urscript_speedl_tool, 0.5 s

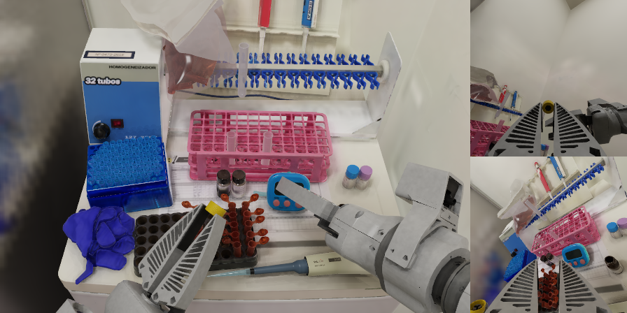R 96 488 366, -49 44 76, 74 66 10, 39. L -26 449 291, 57 -47 68, 62 -30 -73, 21. Camera 612, 1 75 66, 100 -2 0

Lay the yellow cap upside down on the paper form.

speedl(in_tool([-0.062, -0.113, -0.026, 0.21, -0.29, 0.23]), a=5) # right
rq_move(169) # right
speedl(in_tool([0.000, 0.000, 0.000, 0.00, 0.00, 0.00]), a=5) # left
rq_move(218) # left
